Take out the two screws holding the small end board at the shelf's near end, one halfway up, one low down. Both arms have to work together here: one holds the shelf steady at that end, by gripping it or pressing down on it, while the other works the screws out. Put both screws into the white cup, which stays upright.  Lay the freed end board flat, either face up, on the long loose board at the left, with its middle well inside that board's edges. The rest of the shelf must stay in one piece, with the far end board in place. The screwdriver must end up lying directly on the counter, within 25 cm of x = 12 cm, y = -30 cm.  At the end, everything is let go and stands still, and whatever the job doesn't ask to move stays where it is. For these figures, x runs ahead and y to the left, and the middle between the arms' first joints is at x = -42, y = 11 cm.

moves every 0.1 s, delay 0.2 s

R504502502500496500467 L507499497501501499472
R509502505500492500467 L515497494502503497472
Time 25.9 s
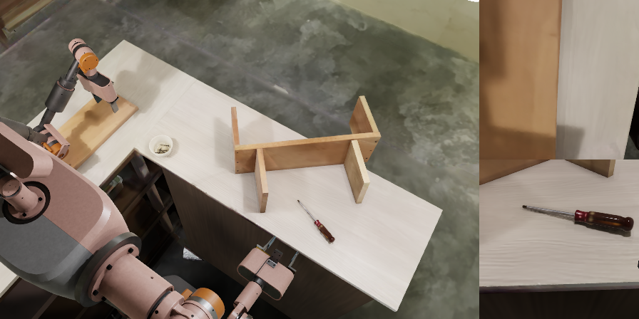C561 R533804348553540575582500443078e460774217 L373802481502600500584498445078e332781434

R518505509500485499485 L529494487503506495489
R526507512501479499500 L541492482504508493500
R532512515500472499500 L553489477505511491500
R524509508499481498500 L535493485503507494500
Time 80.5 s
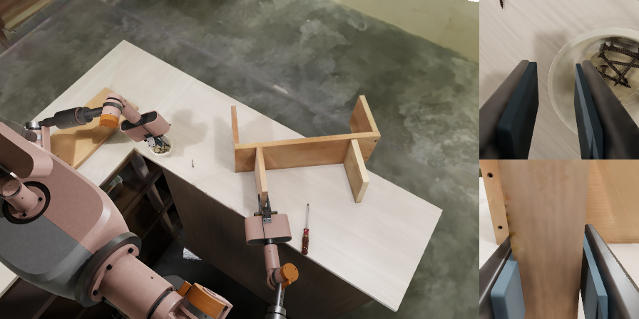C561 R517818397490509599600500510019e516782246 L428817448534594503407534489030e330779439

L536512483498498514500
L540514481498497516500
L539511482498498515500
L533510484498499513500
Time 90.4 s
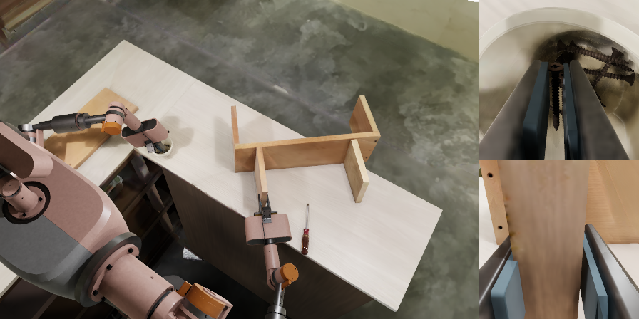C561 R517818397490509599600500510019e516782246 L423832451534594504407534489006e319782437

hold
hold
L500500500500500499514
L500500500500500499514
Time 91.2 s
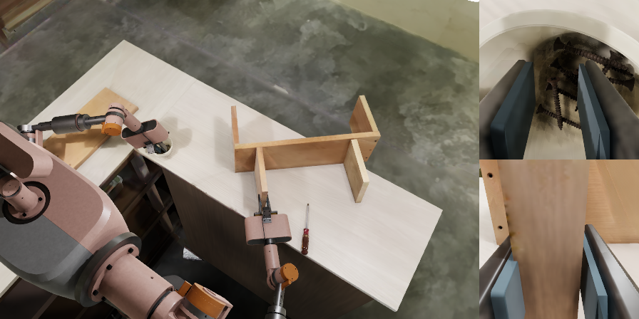C561 R517818397490509599600500510019e516782246 L422832451534594504407534489019e318782437

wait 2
L500495500
L500490500
L500480500
L500473500
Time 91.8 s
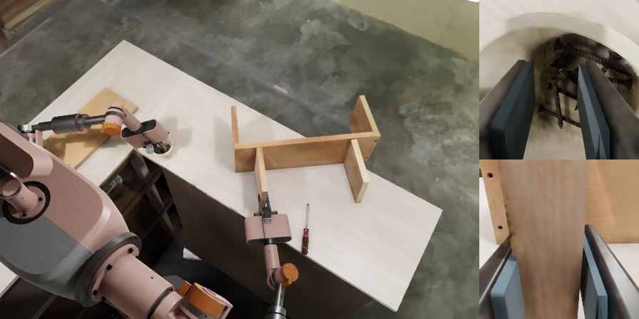C561 R517818397490509599600500510019e516782246 L422831450534594503407534490019e318782438

L501469501
L501468500
L501476500
L501483500
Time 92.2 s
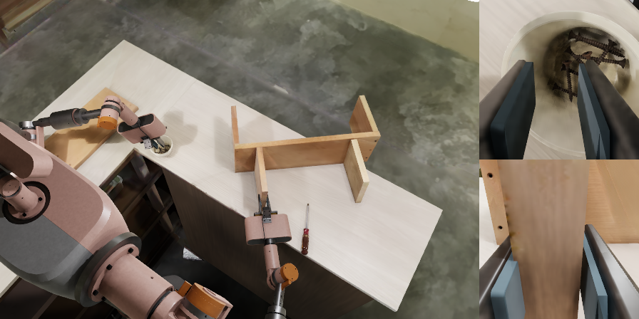C561 R517818397490509599600500510019e516782246 L421820450533594504406534489019e320780440

L500492500
L500497500
hold
hold
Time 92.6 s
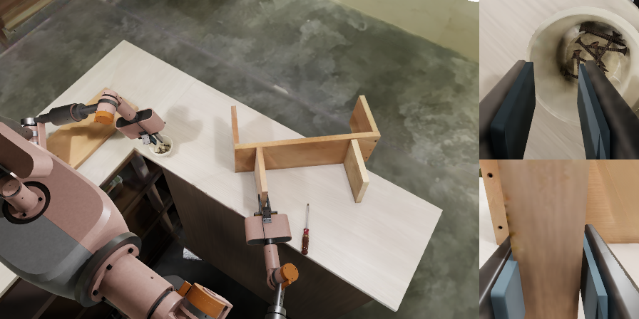C561 R517818397490509599600500510019e516782246 L422816450534594504406534490019e322779442

R500500500500500500540 L507498500500500500540
R500500500500500500540 L513495501500500500540
R500500500500500500524 L524489502500500499540
L533485502500500498520
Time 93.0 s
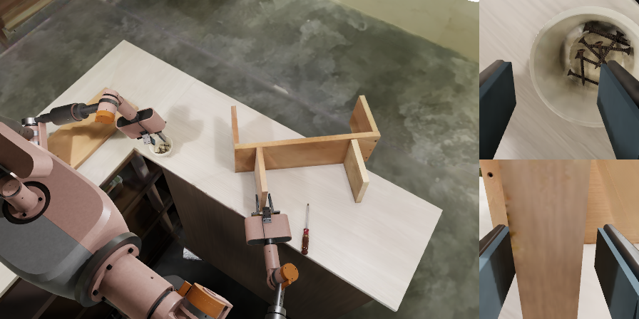C561 R517818397490509599600500510059e516782246 L424815451534594504407534489059e325778442

R500500497 L545481503501501498506
R500499494 L553478504501501498500
R501498488 L558474503500501497500
R502497483 L558474503500500497500
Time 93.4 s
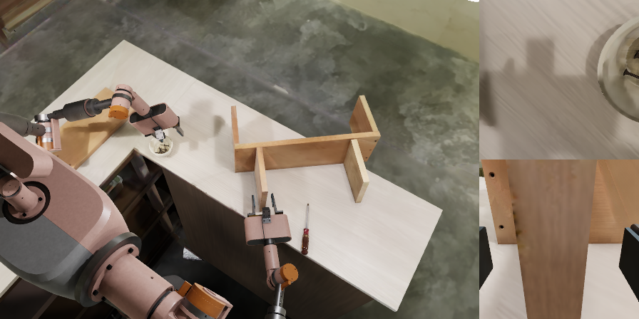C561 R516818396490509599599500510060e516781244 L440808453536593504407536490078e339773443

R503496477 L558474504500500497500
R503495473 L558474504e545463506
R504495471 L557475503500500498500e543458507
R504494470 L556475504501501497500
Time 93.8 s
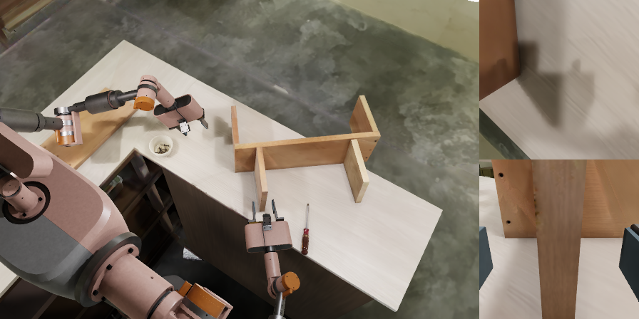C561 R517816388490509599599500510060e515778238 L464798454539592503409540490078e359762444

R503495474 L548479504
R502496479 L541481502500500498500
R502498486 L529486502e519469503
R501499490 L519491501e512474506
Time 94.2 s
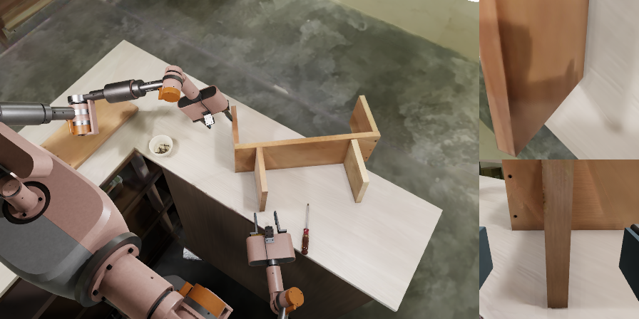C561 R518814377490509599599500510060e514774229 L484790456542591504410543491078e373748444

R501499495 L508496502
R500499498 L502499501
hold
hold
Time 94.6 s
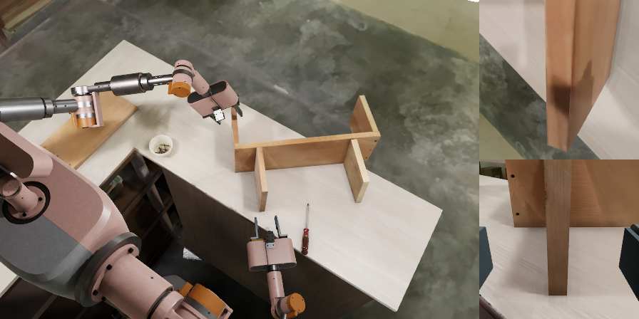C561 R518814375490509599600500510060e513773227 L489786456543590504410544491078e378740445

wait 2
L502503500
L503506500
L505513500
L507518501501501500500
L509521501
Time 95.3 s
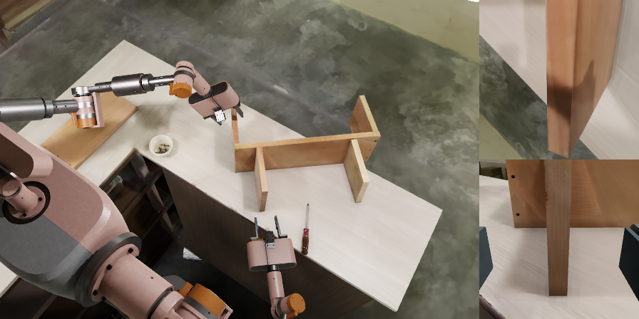C561 R518814375490509599600500510060e513772227 L490789456543590504411544491078e378740444

L510523501e505498495
L510522500e506497495
L508521501
L507516500
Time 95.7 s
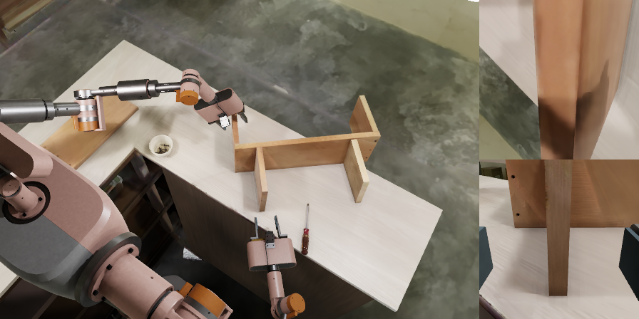C561 R518814375490509599600500510060e513772227 L494799456543590504410543492078e381740441

L506513500
L505509501
L503506502
L501503501
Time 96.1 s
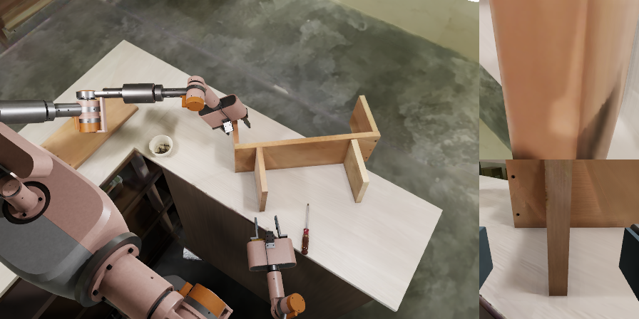C561 R518814375490509599600500510060e513772227 L496804456543590504410543492078e383739440

hold
hold
hold
L500500500500500500460
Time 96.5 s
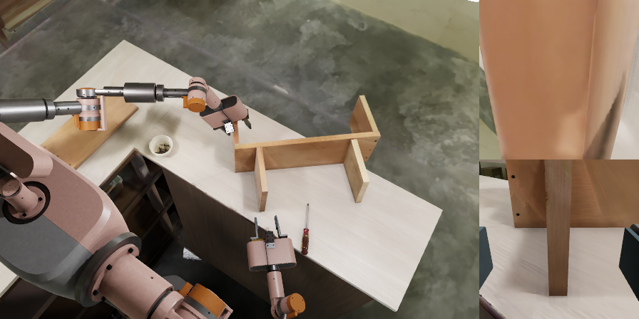C561 R518814375490509599600500510060e513772227 L497805457543590504410543492078e383737440

L500500500500500499460
L500500500500500500460
L500500500500500500460
L501499500500500500467
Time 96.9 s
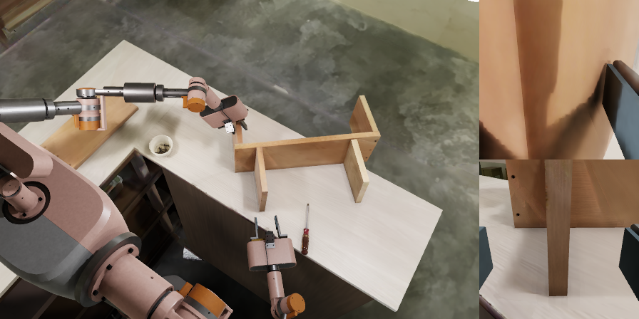C561 R518814375490509599600500510060e513772227 L497804457543590504410544492034e383737440

L499501498500500500482
L499499499500500500482
L500499500500501500482
hold
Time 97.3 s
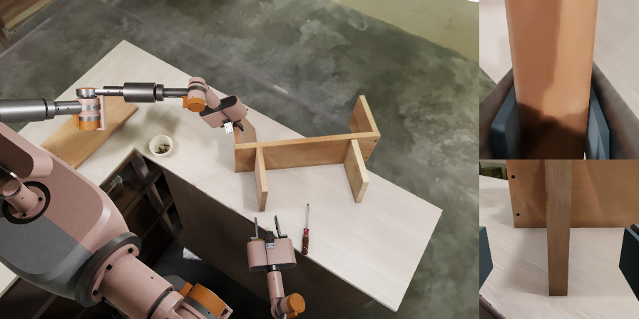C561 R518814375490509599600500510060e513772227 L496805456543590504410543492019e383737441

hold
hold
hold
L497496500
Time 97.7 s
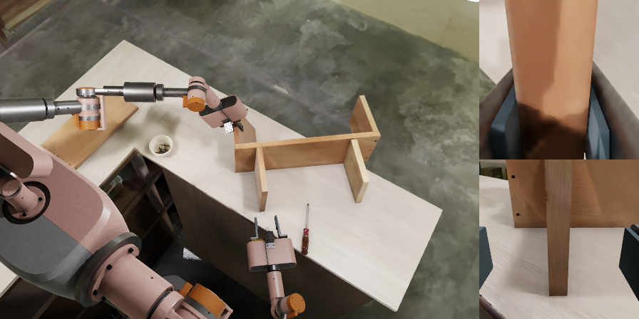C561 R518814375490509599600500510060e513772227 L496805457543590504410543492019e382737441

L494493501
L487487503
L482482504e481516511
L472481508500500497490e468527517
L464482510500499494490
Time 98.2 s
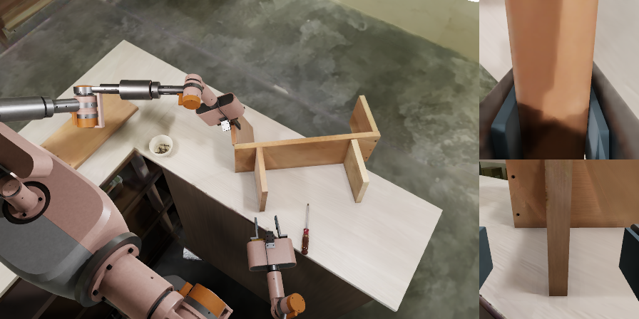C561 R518814375490509599600500510060e513772227 L491800457542591504410542493019e376740445

L454489515501500491490
L447496518501500488490
L441503521501500486490e418549510
L437507522501500485490e413548501
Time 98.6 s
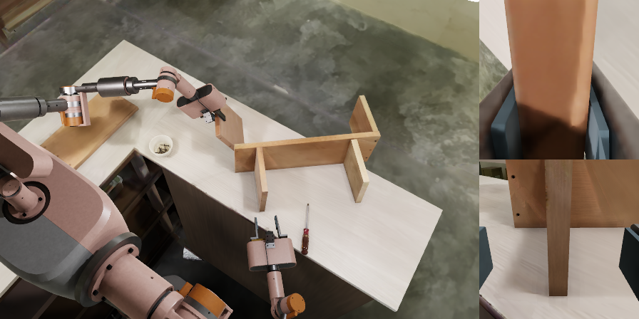C561 R518814375490509599600500510060e513772227 L475793462554584505416554493019e355753452

L436508521501499484490
L436507522501499485490
L436507522501499485490
L436507522501499485490
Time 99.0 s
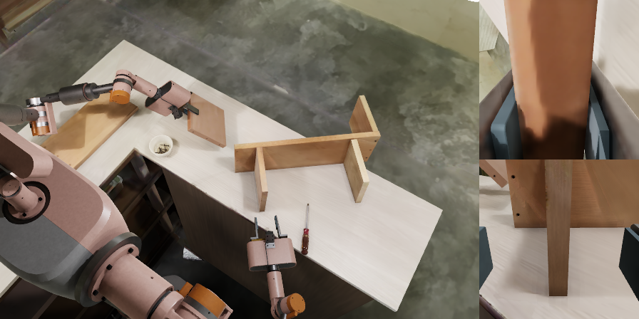C561 R518814375490509599600500510060e513772227 L450797470571570506430571494019e320767452

L435508520501498485490
L434508519501497486490
L434507514501492489490
L433508510501488492490
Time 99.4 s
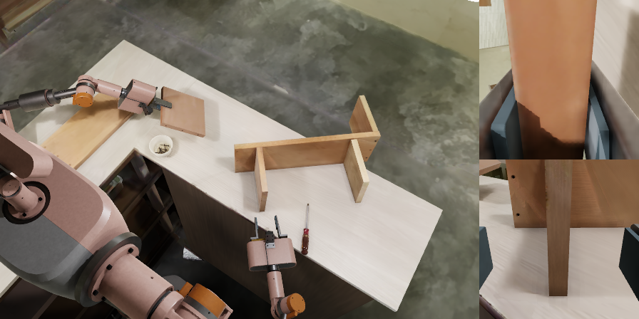C561 R518814375490509599600500510060e513772227 L425799478585553508448585496019e286770444

L434506502502485494490
L433507497501481496490
L433506494501479497490
L433505494502479497490
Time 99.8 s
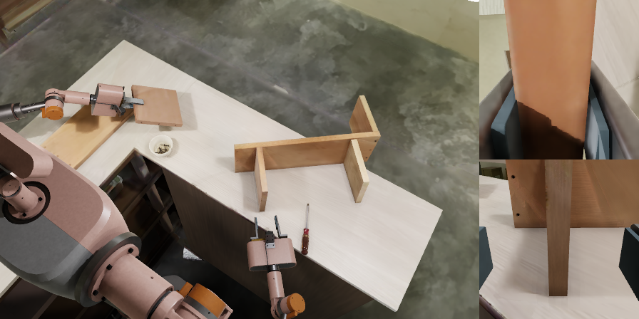C561 R518814375490509599600500510060e513772227 L399800481585544528458590488019e261769425

L432506494501479497490
L432506492504481499490
L428507490505479499490e469477431
L425507490505478499490e485488410
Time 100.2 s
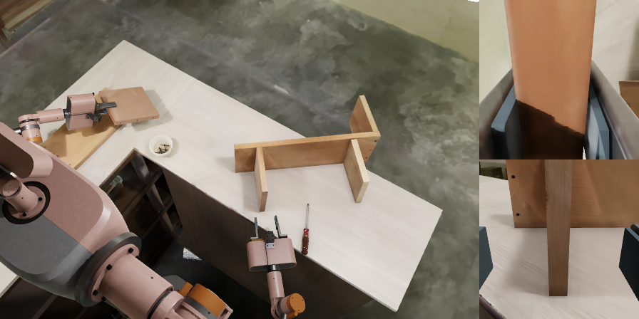C561 R518814375490509599600500510060e513772227 L374802480575540553469592475019e248768396

L430511489504481500490e505498400
L440513489502483500490
L456514490501487498490
L467515490500491499490
